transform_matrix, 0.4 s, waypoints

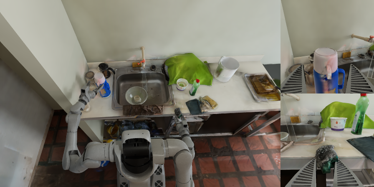R 420 -395 -1, 94 -1 -35, -1 -100 1, 48. L 646 339 274, 93 -27 -26, -28 -96 0, 118. Camera -199 -24 1342, 56 -1 -83, -5 -100 -2
right matrix: 0.345 -0.012 0.938 0.420 0.001 -1.000 -0.013 -0.395 0.939 0.006 -0.345 -0.001; gripper: 0.048
left matrix: 0.247 -0.282 0.927 0.646 -0.075 -0.959 -0.271 0.339 0.966 -0.003 -0.258 0.274; gripper: 0.118

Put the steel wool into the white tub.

right matrix: 0.344 -0.012 0.939 0.420 0.002 -1.000 -0.014 -0.395 0.939 0.007 -0.344 0.024; gripper: 0.044
left gripper: 0.120
